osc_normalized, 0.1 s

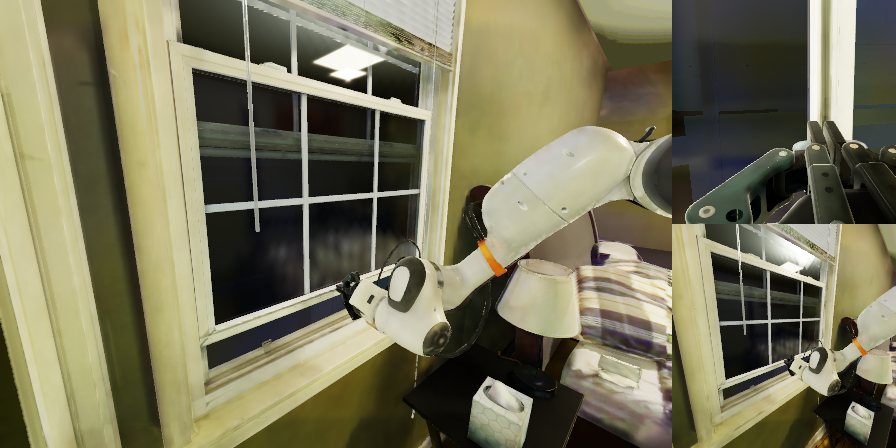R 768 49 373, 97 -20 -12, -12 1 -99, 4. Camera 228 538 711, 74 -64 -20, -65 -76 1

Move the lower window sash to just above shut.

[-0.001, 0.000, 0.011, 0.000, 0.000, 0.000, 1.00]
